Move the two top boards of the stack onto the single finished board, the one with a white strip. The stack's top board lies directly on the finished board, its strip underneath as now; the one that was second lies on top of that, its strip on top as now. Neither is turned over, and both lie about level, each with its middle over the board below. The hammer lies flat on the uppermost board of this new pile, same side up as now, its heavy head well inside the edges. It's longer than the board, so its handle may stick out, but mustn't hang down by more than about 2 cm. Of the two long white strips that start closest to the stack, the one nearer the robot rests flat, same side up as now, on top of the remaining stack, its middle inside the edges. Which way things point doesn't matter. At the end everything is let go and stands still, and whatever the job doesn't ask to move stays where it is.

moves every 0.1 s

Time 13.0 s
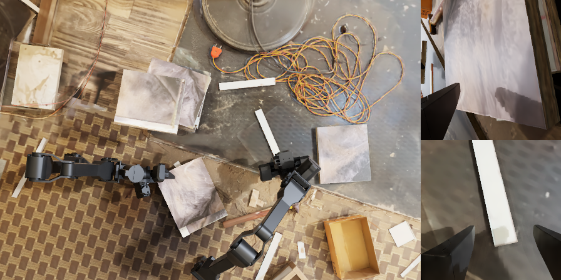C587 R567875251491586550598499519056 L463876232579559483439577483081

L499502500
hold
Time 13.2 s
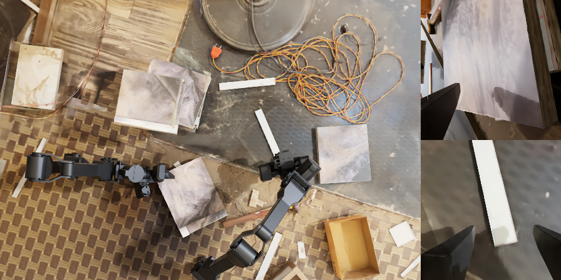C587 R567875251491586550598499519056 L463876232579559483439577483081

hold
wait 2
L495499499
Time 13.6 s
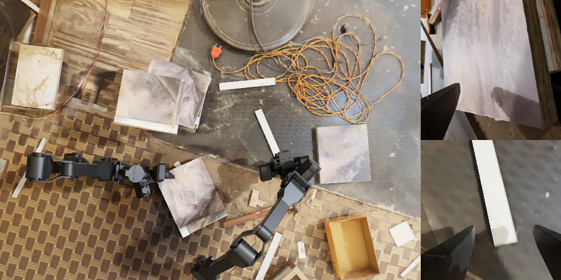C587 R567875251491586550598499519056 L463876232579559483439577483081

L490498498
L482493497
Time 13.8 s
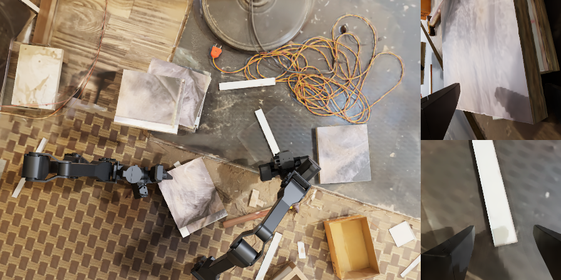C587 R567875251491586550598499519056 L461875231579559482439577483081

L478489497500501500500
L478479506502500496500
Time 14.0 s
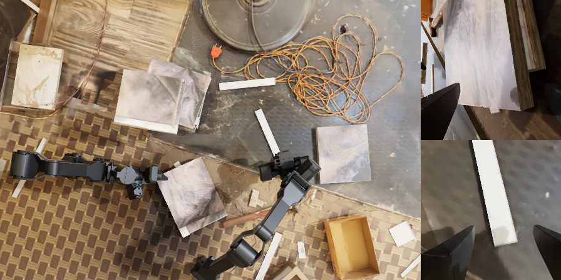C587 R567875251491586550598499519056 L456872231580558482440578484081

L481469514503498492500
L485460528506492484492
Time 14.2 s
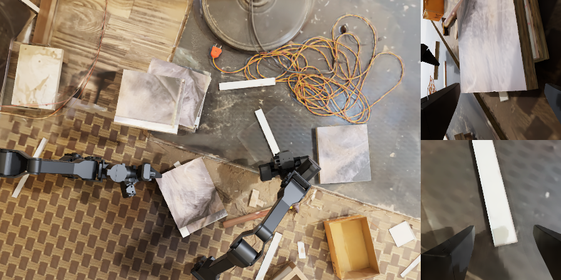C587 R567875251491586550598499519056 L453865235584552486446583485078

L487455538508488478492
L487455545510485477492
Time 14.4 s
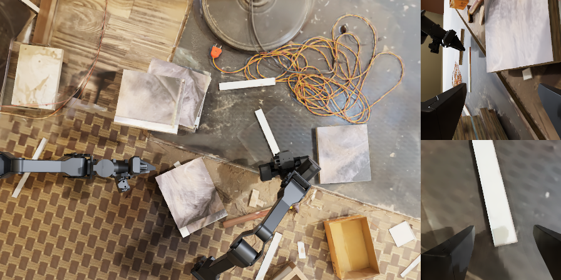C587 R567875251491586550598499519056 L450856243592538497462591486070

L486457544510484479500
L484462544509482482492
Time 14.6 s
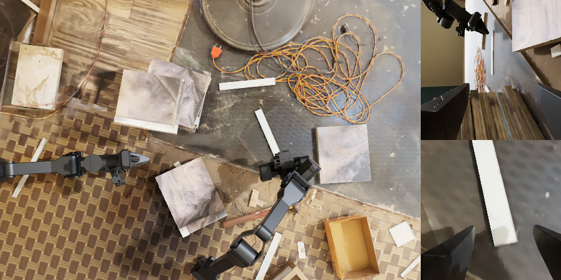C587 R567875251491586550598499519056 L447847252596525510477597489065

L483464544509481484500
L482468542508481487493
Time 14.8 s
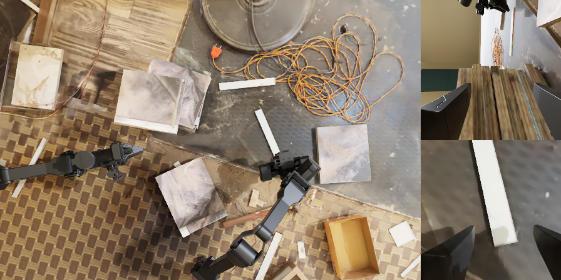C587 R567875251491586550598499519056 L444840261596513524488599492061

L481471541508481488500
L485479532506485491495
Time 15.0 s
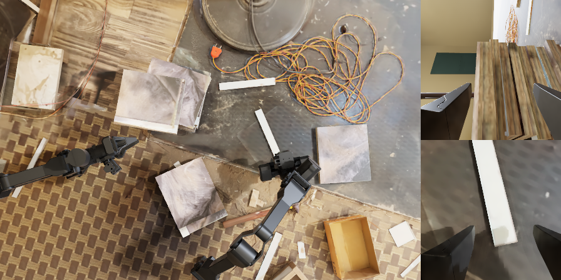C587 R567875251491586550598499519056 L440835268593505536497600496059

L489484523505489494500
L495492511503494497500
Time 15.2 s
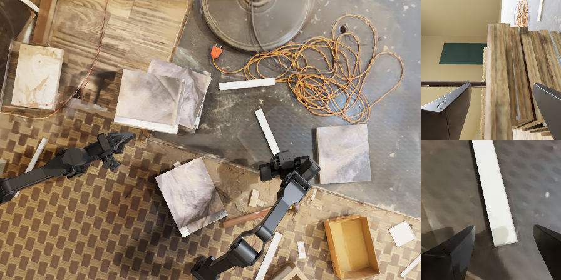C587 R567875251491586550598499519056 L439832272591500542500600499059

L498497504
hold
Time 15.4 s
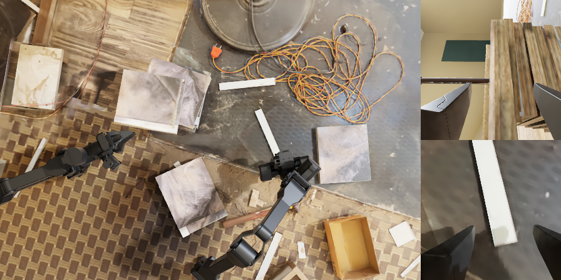C587 R567875251491586550598499519056 L438832273590499543501600500059

hold
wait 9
R500503501498497500500 L497499506500497500500
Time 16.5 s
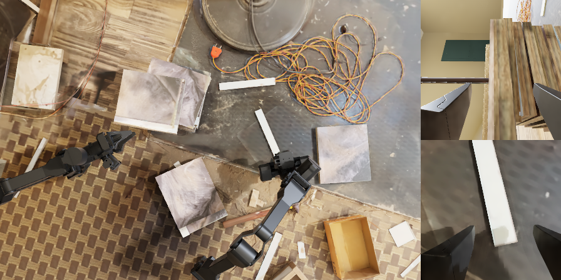C587 R568875251491587549598499520056 L438832273590499544501600500059

R500507501497494499500 L493499512499495500500
R501511502497493499500 L491499516499493500500
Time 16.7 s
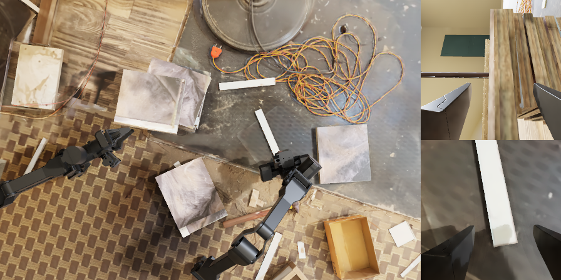C587 R568876251489587547597499524056 L437832276588500548501600499059

R500513503498493499500 L490499516500492500500
R500513504499496500500 L490499516500491500500
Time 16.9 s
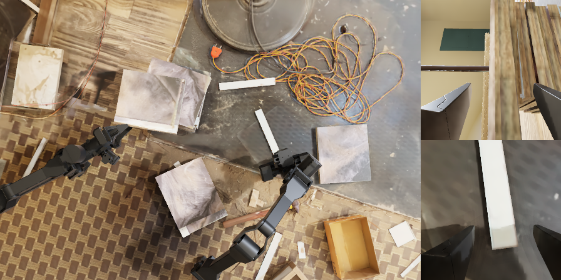C587 R568879252488588546596499528056 L435832279585500553501600499059

R500512504 L490500516500492500500
R500510504 L491499514500493499500
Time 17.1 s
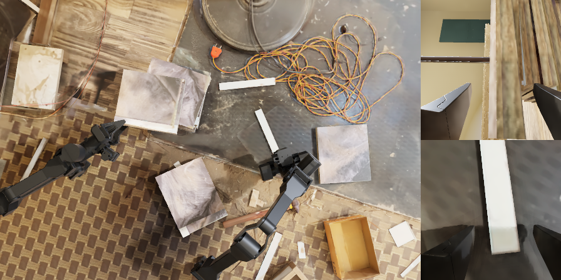C587 R568881253487588545596499529056 L433832282582500557501600499059

R499509504 L492499512500494500500
R499506503500499500460 L495499506500497500460
